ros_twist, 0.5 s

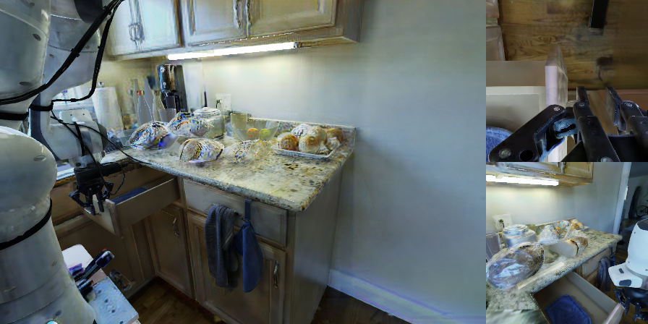R 215 393 -64, -5 -1 -100, -100 -8 5, 24. Camera 8 -474 367, 71 61 -35, 64 -77 -4

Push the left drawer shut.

twist: {linear: {x: 0.051, y: 0.010, z: -0.005}, angular: {x: 0.01, y: -0.13, z: 0.01}}
gripper: {position: 0.024}
